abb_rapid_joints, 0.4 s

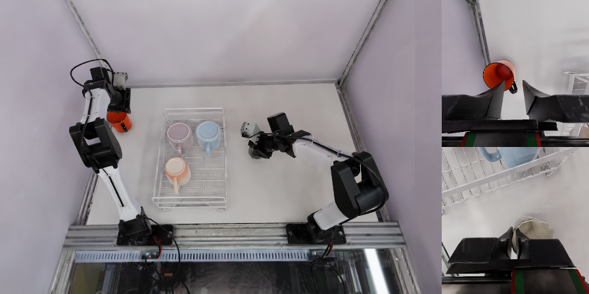R joints 24 87 50 -16 -29 -39, 303 -103 96, 29 65 -70, 94 -33 8, 7. L joints 17 126 112 -44 7 21, 508 450 125, 54 2 -84, -7 -99 -7, 42. Camera -180 -4 953, 51 3 -86, 0 -100 -4
T_ROB_R: MoveAbsJ [24.1,87.4,50.2,-16.0,-28.7,-38.8], vmax, fine, tool0;
T_ROB_R: g_MoveTo 7.2;
T_ROB_L: MoveAbsJ [16.6,126.1,112.1,-44.5,7.0,20.5], vmax, fine, tool0;
T_ROB_L: g_MoveTo 42.2;

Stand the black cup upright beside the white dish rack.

T_ROB_R: g_MoveTo 0.0;
T_ROB_L: MoveAbsJ [17.6,128.9,114.7,-45.2,10.2,21.9], vmax, fine, tool0;
T_ROB_L: g_MoveTo 42.0;
